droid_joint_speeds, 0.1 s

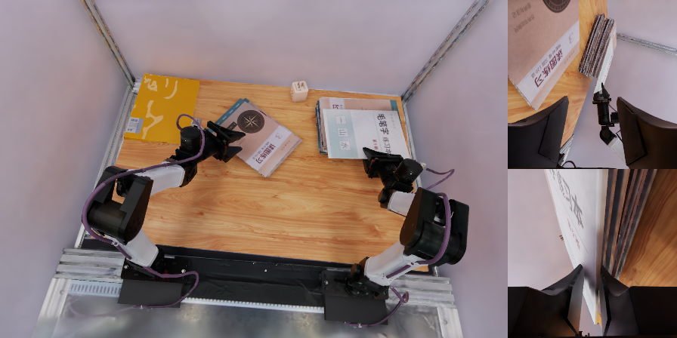R joints -20 103 36 42 -22 81, 430 -362 84, 91 6 -41, -41 -2 -91, 18. L joints -16 100 45 33 23 -85, 409 85 133, 71 -60 -37, 34 -17 93, 56. Camera -42 17 921, 41 1 -91, 7 -100 2

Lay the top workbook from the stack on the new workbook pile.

[-0.01, 0.02, -0.09, 0.22, -0.03, 0.05, 1.00, -0.34, -0.08, 0.04, -0.06, -0.34, -0.13, 0.27]
